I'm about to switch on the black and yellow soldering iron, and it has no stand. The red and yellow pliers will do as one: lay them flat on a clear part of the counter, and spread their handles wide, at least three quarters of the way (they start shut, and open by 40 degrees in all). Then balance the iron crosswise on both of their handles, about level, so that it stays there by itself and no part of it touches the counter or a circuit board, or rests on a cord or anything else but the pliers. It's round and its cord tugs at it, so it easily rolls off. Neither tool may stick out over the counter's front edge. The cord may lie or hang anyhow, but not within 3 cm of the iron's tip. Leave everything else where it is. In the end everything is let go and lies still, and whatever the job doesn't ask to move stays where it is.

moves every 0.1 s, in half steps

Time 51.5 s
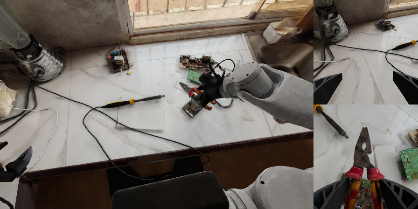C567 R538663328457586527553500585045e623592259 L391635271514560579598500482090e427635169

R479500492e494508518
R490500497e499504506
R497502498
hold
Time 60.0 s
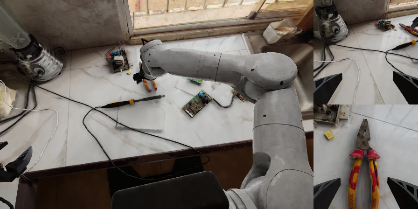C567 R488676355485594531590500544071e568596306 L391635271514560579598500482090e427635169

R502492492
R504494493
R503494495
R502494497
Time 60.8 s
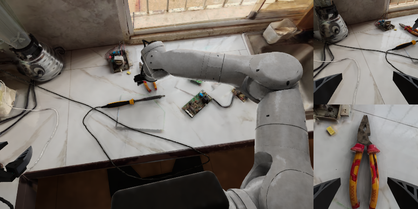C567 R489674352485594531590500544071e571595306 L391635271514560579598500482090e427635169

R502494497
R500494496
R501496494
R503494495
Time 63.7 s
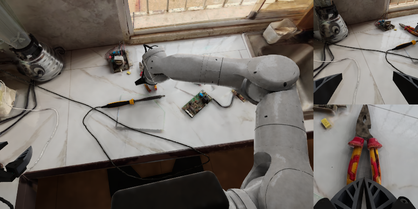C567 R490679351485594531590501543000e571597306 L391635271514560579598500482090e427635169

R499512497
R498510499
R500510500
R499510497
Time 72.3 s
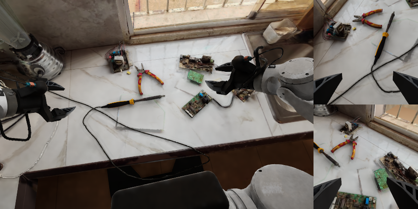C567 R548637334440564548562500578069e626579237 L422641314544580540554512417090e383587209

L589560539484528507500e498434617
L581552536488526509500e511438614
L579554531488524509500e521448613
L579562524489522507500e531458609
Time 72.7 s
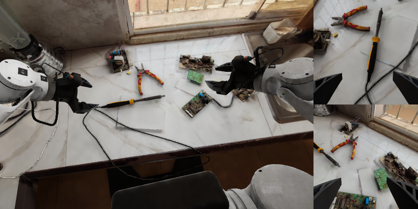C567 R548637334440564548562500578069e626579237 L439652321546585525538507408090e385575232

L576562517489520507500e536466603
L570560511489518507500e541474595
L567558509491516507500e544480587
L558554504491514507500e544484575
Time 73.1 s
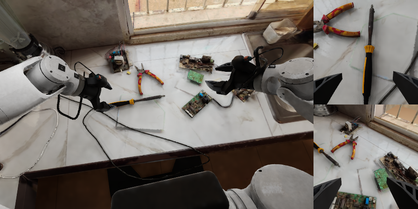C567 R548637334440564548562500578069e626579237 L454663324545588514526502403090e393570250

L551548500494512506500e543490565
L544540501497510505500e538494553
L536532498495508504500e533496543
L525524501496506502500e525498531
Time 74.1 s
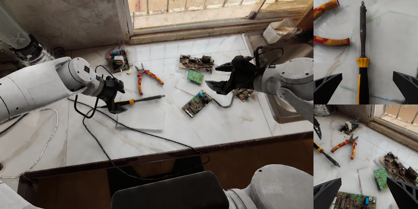C567 R548637334440564548562500578069e626579237 L463671325543590508519500402090e402568262

L501508503500500500460
L504516505500500500460
L504518505500500500473
L504516505500500500492
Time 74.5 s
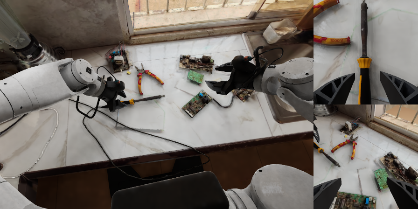C567 R548637334440564548562500578069e626579237 L464674325543590508519500402049e402570263

L503512507
L504512505
L504510505
L503506502e513492510
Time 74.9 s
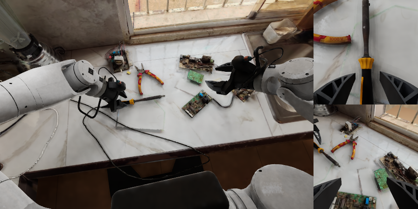C567 R548637334440564548562500578069e626579237 L464677326543590508519500402049e403571265

L503506502e513488510
L498506503
L499506502
L500506500
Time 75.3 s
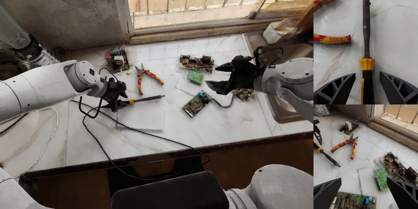C567 R548637334440564548562500578069e626579237 L464678327543590508519500402049e405570266

L500508500
L500508500
L500506500
L498504499e510490506
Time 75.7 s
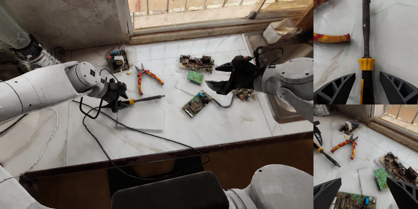C567 R548637334440564548562500578069e626579237 L465679326544590508519500402049e405571267

L498504499e512488507
L496504502
L501504503
L501504503
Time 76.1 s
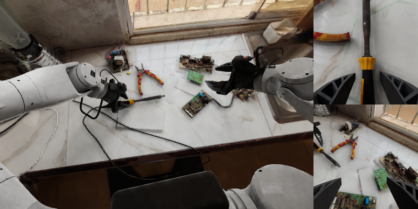C567 R548637334440564548562500578069e626579237 L464680327543590508519500402049e407570268

L500504500
L500504500
L500506500
L500506500e510494506
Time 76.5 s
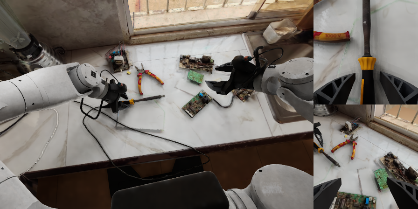C567 R548637334440564548562500578069e626579237 L465681327543590508519500402049e407570268

L500504500e510490506
hold
hold
hold
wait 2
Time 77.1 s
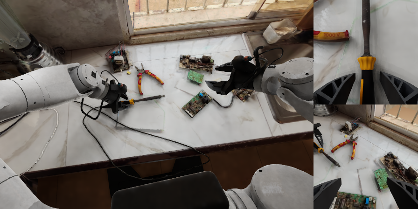C567 R548637334440564548562500578069e626579237 L464682327543590508519500402049e408569269

L500500500500500500460
L500500500500500500460
L500500500500500500467
L500500500500500500483
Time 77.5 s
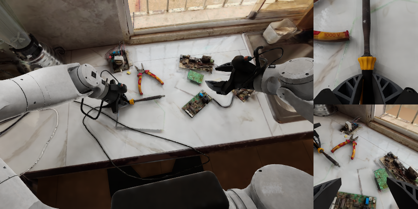C567 R548637334440564548562500578069e626579237 L464682327543590508519500402019e408569269

L500500500500500500483
L500500500500500500482
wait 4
L500488500
L500476500
L500468500
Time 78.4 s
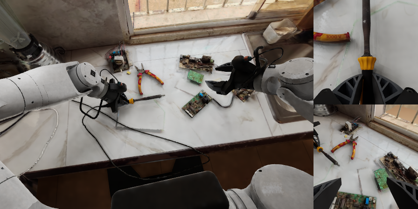C567 R548637334440564548562500578069e626579237 L464679326543590508519500402019e408567268

L500468500
L502468501
L502470501
L502482501
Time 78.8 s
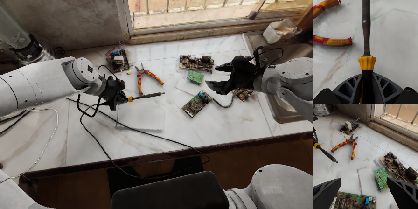C567 R548637334440564548562500578069e626579237 L464674327543590508519500402019e407564266

L502494501
hold
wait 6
L506500517501494503490e508502510
L520500561500484507490e532510533
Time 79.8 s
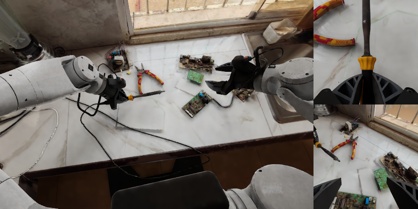C567 R548637334440564548562500578069e626579237 L465673330541591510523500403019e409565268

L547498600501476510490e561520557
L577496609499472509490e579530566
L589498585497474505490e577534558
L570500551497484501490e555526537
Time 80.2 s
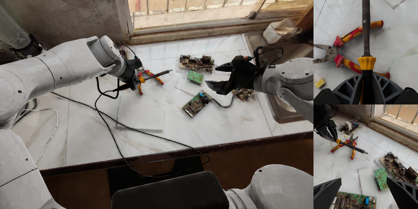C567 R548637334440564548562500578069e626579237 L478672349534593516542500409019e422570278

L531504518e523512516
L506504506
hold
hold
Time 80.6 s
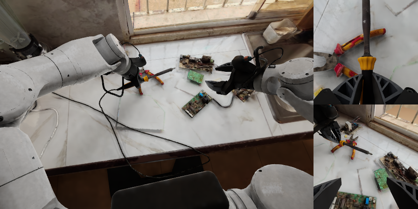C567 R548637334440564548562500578069e626579237 L480672350534593516543500410019e424571280

hold
L500504500
L499508502
L498510499
L498510499
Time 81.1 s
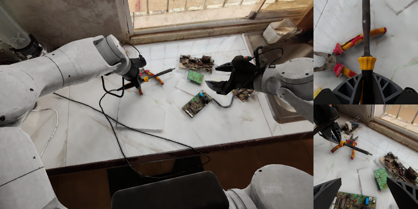C567 R548637334440564548562500578069e626579237 L480673350534593516543500410019e424572280

L499510502e514492504
L499510502e518490506
L496504502
L498502503
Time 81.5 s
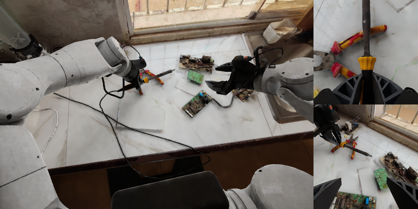C567 R548637334440564548562500578069e626579237 L480675350534593515543499410019e427571281

L498504503
hold
L497504501e512490503
L499504502e515488502
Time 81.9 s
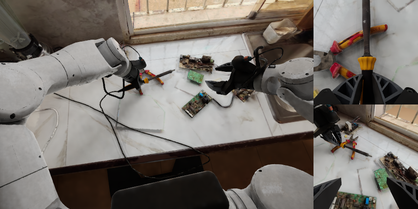C567 R548637334440564548562500578069e626579237 L480676350534593515543499410019e428571281

L498502503
L499502502
L499504502
L499506502
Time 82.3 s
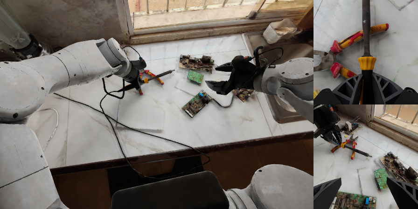C567 R548637334440564548562500578069e626579237 L480677350534593516543500410019e429570281

L500506500
L500506500e514492504
L500504500e514490504
L496502500
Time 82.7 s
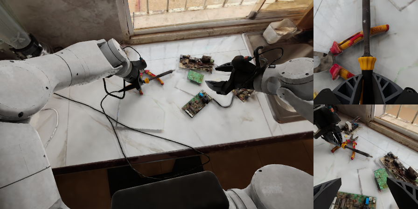C567 R548637334440564548562500578069e626579237 L481678351534592516543500410019e430569282

L494502499
L494502499
L496502500
L497502498
L497502498
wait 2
L498502499500500500518
L498502499500500500518
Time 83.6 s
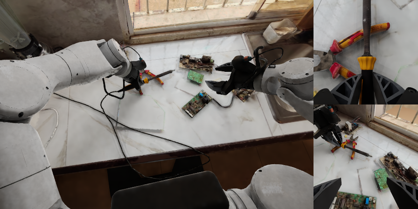C567 R548637334440564548562500578069e626579237 L480678350534593516543500410028e430569282

L500500500500500500513
hold
hold
hold
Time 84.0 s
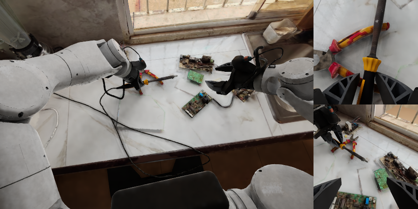C567 R548637334440564548562500578069e626579237 L480678350534593516543500410035e430569282

hold
hold
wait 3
L502488501500500500511
L502476501500500500511
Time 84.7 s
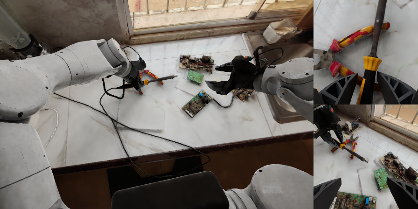C567 R548637334440564548562500578069e626579237 L480677350533593516543500410042e430569282

L502466501501502498506
L502464501
L502466501
L503466502
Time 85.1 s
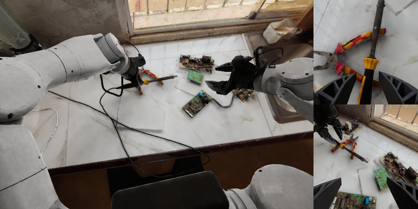C567 R548637334440564548562500578069e626579237 L480671350534593516542500409046e430565280

L504466500
L504476500
L503476502
L503470499
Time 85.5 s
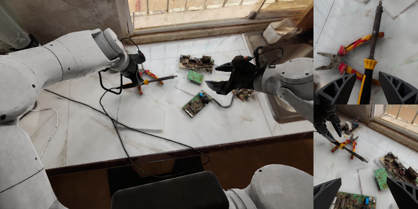C567 R548637334440564548562500578069e626579237 L480667350534593516542500409046e429562279

L503464502
L504464500
L503464499
L503464499
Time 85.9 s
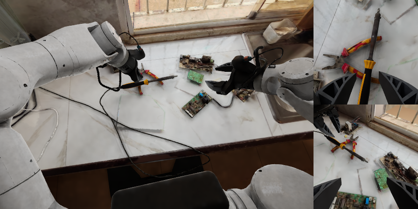C567 R548637334440564548562500578069e626579237 L480660350534593516542500409046e429559277

L503466502
L503476502
L503488502
L503494499
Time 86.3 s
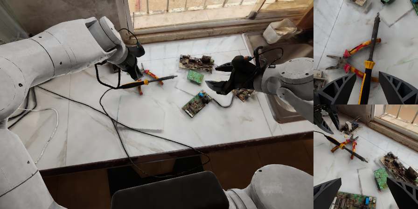C567 R548637334440564548562500578069e626579237 L480657350534593516542500409046e429557277

L503496499
L503496499
L503496499
L503496499
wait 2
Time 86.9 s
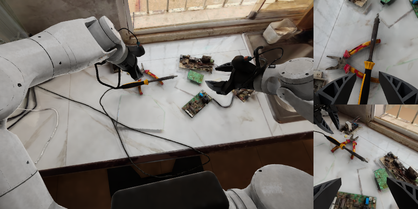C567 R548637334440564548562500578069e626579237 L480657350534593516542500409046e429557276

hold
hold
hold
hold
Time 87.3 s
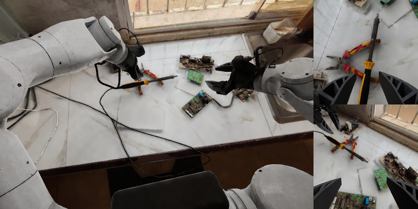C567 R548637334440564548562500578069e626579237 L480657350534593516542500409046e429557276

hold
hold
hold
hold
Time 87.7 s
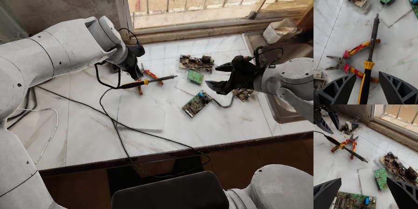C567 R548637334440564548562500578069e626579237 L480657350534593516542500409046e429557276

hold
hold
hold
hold
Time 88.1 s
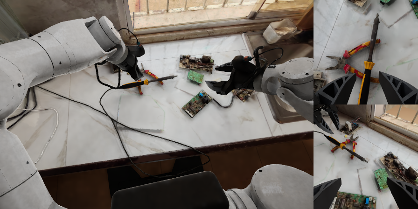C567 R548637334440564548562500578069e626579237 L480657350534593516542500409046e429557276

done
